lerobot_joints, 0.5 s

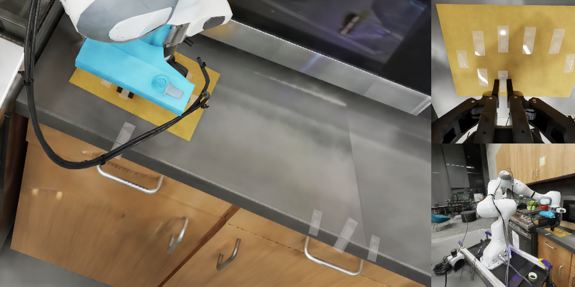R joints 53 51 -77 -130 67 122 -38, 470 -198 171, 0 1 -100, -48 -88 -1, 13. Camera 3 2 1008, 39 -33 -86, -13 -95 30
{"j1.pos": 53.2, "j2.pos": 51.5, "j3.pos": -76.9, "j4.pos": -130.1, "j5.pos": 66.8, "j6.pos": 122.1, "j7.pos": -37.9, "grip.pos": 14}

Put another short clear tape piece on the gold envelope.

{"j1.pos": 53.2, "j2.pos": 51.9, "j3.pos": -76.9, "j4.pos": -129.8, "j5.pos": 66.6, "j6.pos": 121.9, "j7.pos": -37.4, "grip.pos": 0}
